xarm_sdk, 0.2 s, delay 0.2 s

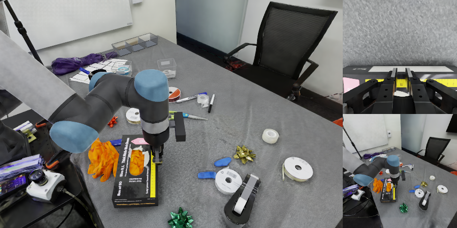R 430 -380 75, -4 2 -100, -53 -85 0, 15. Camera 271 -725 601, 40 63 -67, 82 -58 -5
arm.set_servo_cartesian([430.0, -379.8, 74.5, 179.9, 2.7, -32.0])
arm.set_gripper_position(146)

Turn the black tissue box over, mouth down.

arm.set_servo_cartesian([435.9, -382.8, 71.5, 180.1, 3.0, -31.9])
arm.set_gripper_position(145)
